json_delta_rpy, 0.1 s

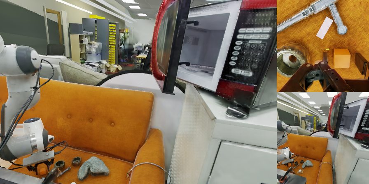R 405 178 24, 1 -1 -100, -67 74 -2, 52. Camera -122 -457 794, 92 18 -34, 22 -97 8

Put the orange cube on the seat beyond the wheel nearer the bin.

{"arm": {"position": {"x": 0.3, "y": 0.0, "z": 0.0}}}
